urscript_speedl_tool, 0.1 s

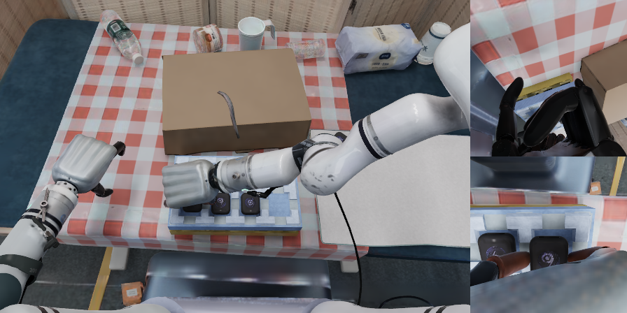R -76 639 261, 0 100 -1, -100 0 1, 39, tips -5 90 127, -14 123 156, -17 76 90, -33 82 79, -47 83 64. L -244 616 314, 45 88 16, 20 -27 94, 74, tips 30 82 134, 44 144 144, 33 86 79, 49 84 69, 60 88 52. Camera 723, 2 87 50, 100 -2 0

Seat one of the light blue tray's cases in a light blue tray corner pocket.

speedl(in_tool([0.002, 0.006, 0.034, 0.03, -0.02, -0.07]), a=5) # right
rq_move(205) # right
set_thumb([0.000, 0.000, 0.000]) # right
set_index([0.000, 0.000, 0.000]) # right
set_middle([0.000, 0.000, 0.000]) # right
set_ring([0.000, 0.000, 0.000]) # right
set_little([0.000, 0.000, 0.000]) # right
speedl(in_tool([0.000, 0.000, 0.000, 0.00, 0.00, 0.00]), a=5) # left
rq_move(63) # left
set_thumb([0.000, 0.000, 0.000]) # left
set_index([0.000, 0.000, 0.000]) # left
set_middle([0.000, 0.000, 0.000]) # left
set_ring([0.000, 0.000, 0.000]) # left
set_little([0.000, 0.000, 0.000]) # left
